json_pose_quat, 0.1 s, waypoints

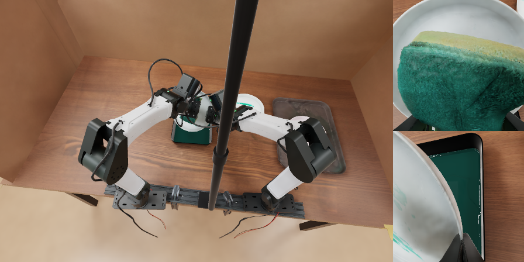R 340 -31 130, 60 22 -77, -4 -95 -30, 2. L 336 67 180, 54 -18 -82, -28 -96 3, 49. Camera -185 49 870, 52 -1 -86, 2 -100 2
{"right": {"position": [0.340, -0.031, 0.130], "rotation": [0.136, -0.939, 0.065, -0.309], "gripper": 0.002}, "left": {"position": [0.336, 0.067, 0.180], "rotation": [0.058, 0.946, -0.129, 0.292], "gripper": 0.049}}

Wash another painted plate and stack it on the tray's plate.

{"right": {"position": [0.341, -0.030, 0.133], "rotation": [0.139, -0.939, 0.065, -0.308], "gripper": 0.000}, "left": {"rotation": [0.059, 0.947, -0.124, 0.289], "gripper": 0.044}}
